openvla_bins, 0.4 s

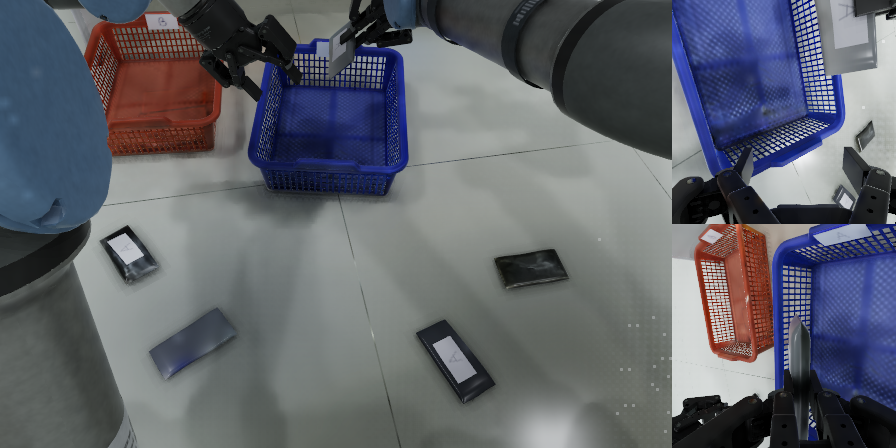R 24 -306 841, -72 39 58, 70 45 56, 14. L -89 -210 776, 56 51 65, 80 -16 -57, 78. Camera 703, 2 -60 -80

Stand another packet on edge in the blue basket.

128 128 128 128 128 128 1 83 221 90 150 119 187 226
